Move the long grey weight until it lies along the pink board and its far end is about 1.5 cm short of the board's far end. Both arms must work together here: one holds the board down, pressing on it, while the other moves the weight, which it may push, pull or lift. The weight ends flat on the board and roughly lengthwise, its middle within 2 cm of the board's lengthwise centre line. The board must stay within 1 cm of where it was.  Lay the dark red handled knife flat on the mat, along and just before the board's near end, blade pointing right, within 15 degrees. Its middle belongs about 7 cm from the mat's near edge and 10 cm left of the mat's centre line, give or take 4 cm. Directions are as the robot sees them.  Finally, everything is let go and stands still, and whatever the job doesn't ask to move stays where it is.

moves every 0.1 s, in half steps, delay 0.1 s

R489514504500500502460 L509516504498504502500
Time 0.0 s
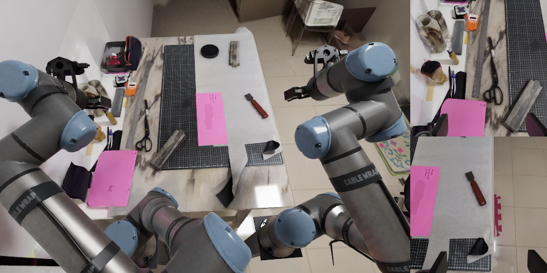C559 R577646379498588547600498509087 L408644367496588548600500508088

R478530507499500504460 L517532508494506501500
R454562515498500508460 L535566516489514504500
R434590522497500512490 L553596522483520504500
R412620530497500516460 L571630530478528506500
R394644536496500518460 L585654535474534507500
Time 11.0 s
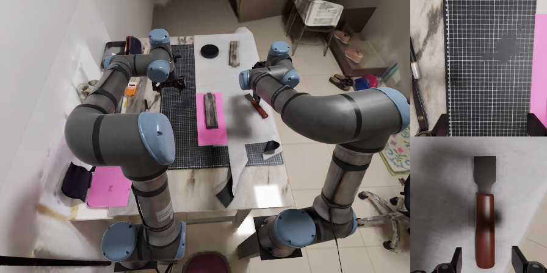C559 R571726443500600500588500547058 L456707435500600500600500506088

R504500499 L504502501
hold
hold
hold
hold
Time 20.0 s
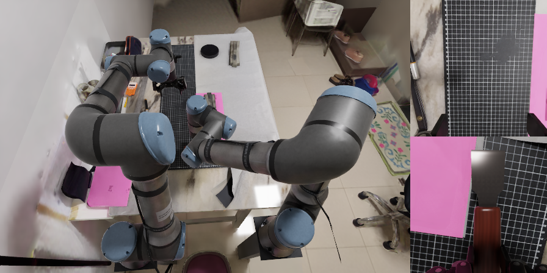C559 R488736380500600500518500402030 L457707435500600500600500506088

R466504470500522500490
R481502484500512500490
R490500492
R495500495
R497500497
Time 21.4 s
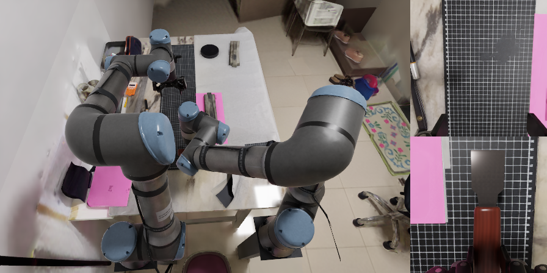C559 R483738375500600500505500400030 L457707435500600500600500506088

R502542500
R502534500
R502524500500500500528
R502516500500500500528
R502510500500500500528
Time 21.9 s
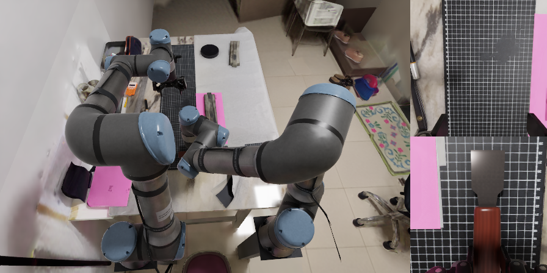C559 R483744375500600500505500400030 L457707435500600500600500506088

R502504500500500500528
R502482500500500500530
R502462500500500500514
R511418498500500500515
R515378497500500500516
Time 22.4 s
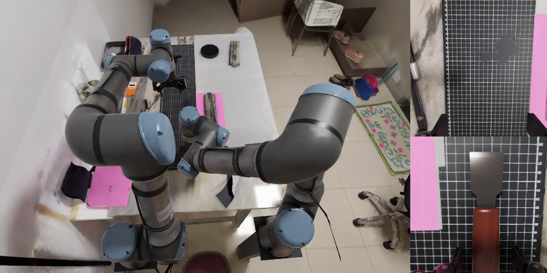C559 R483743375500600500506500400060 L457707435500600500600500506088

R530352494500500500522
R545338491500502500520
R547356490500502502518
R545378489500502502514
R532416493500500502507
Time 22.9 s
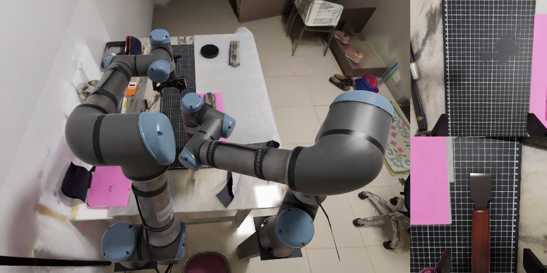C559 R487723374500600500505499400082 L457707435500600500600500506088

R520446494
R511470498
R504482499
R502490500
R502494500
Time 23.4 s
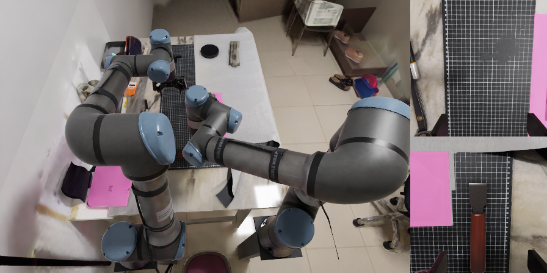C559 R490715373500600499506499400088 L457707435500600500600500506088

R500496500
hold
hold
hold
hold
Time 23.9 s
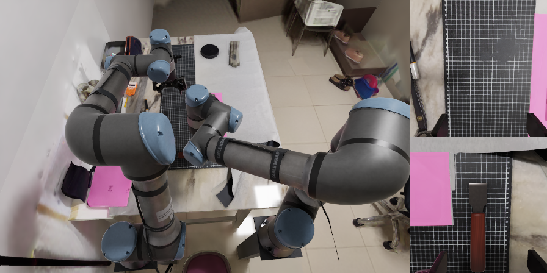C559 R491714373500600499506499400088 L457707435500600500600500506088

hold
hold
hold
hold
hold
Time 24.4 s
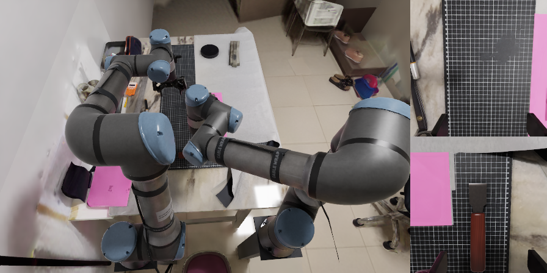C559 R490714373500600499505499400088 L457707435500600500600500506088

hold
hold
hold
hold
hold
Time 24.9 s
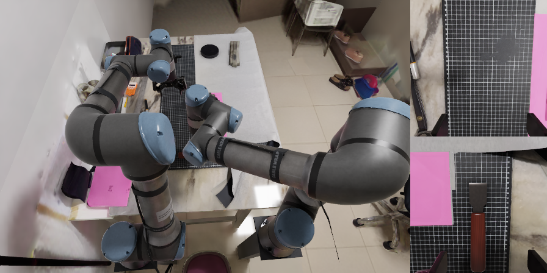C559 R490714373500600499505499400088 L457707435500600500600500506088

done
